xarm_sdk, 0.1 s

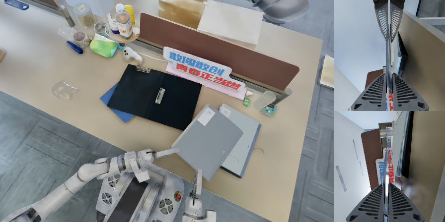R 304 -248 80, 97 23 1, -1 8 -100, 8. L 346 -117 92, 63 -78 -7, -1 8 -100, 15. Base. Camera 212 -126 949, 32 14 -93, 41 -91 0
right.set_servo_cartesian([303.9, -248.4, 80.4, -89.4, 4.5, -76.5])
right.set_gripper_position(59)
left.set_servo_cartesian([345.7, -117.1, 92.2, -93.7, 2.5, -141.2])
left.set_gripper_position(109)
base.move(0.0, 0.0, 0.0)

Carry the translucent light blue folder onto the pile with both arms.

right.set_servo_cartesian([315.2, -267.6, 77.6, -89.8, 5.8, -79.5])
right.set_gripper_position(0)
left.set_servo_cartesian([363.7, -138.8, 91.6, -94.6, 3.0, -143.9])
left.set_gripper_position(0)
base.move(-0.1, -0.1, 0.0)
